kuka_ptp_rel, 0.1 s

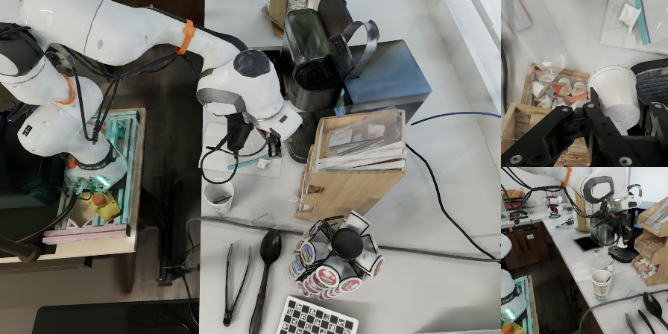R joints -33 0 20 -120 2 134 -10, 590 -122 209, 23 -1 -97, 8 100 0, 37. Camera 473 -572 1002, 4 45 -89, 100 -8 0

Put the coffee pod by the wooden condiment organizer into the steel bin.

PTP_REL {A1 0.65, A2 -0.69, A3 0.72, A4 0.07, A5 -0.26, A6 -0.54, A7 0.99}
GRIP(36.9)
